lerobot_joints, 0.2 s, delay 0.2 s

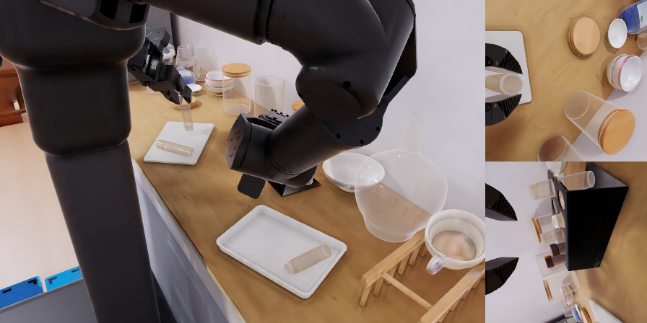R joints 107 -127 -47 -113 108 37 24, 394 -47 173, 65 69 -32, -63 72 27, 50. L joints 39 22 10 -135 71 25 56, 309 351 114, 59 27 -76, 63 -74 23, 28. Camera -85 -708 580, 42 74 -53, 87 -49 0
{"right_j1.pos": 106.9, "right_j2.pos": -127.5, "right_j3.pos": -46.6, "right_j4.pos": -113.2, "right_j5.pos": 108.2, "right_j6.pos": 37.4, "right_j7.pos": 24.1, "right_grip.pos": 53, "left_j1.pos": 39.0, "left_j2.pos": 21.9, "left_j3.pos": 10.2, "left_j4.pos": -135.4, "left_j5.pos": 71.5, "left_j6.pos": 25.2, "left_j7.pos": 55.6, "left_grip.pos": 29}

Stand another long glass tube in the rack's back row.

{"right_j1.pos": 117.6, "right_j2.pos": -115.6, "right_j3.pos": -44.6, "right_j4.pos": -125.4, "right_j5.pos": 87.1, "right_j6.pos": 55.3, "right_j7.pos": -9.2, "right_grip.pos": 53, "left_j1.pos": 33.2, "left_j2.pos": 20.8, "left_j3.pos": 16.4, "left_j4.pos": -128.8, "left_j5.pos": 103.2, "left_j6.pos": 29.8, "left_j7.pos": 49.8, "left_grip.pos": 15}
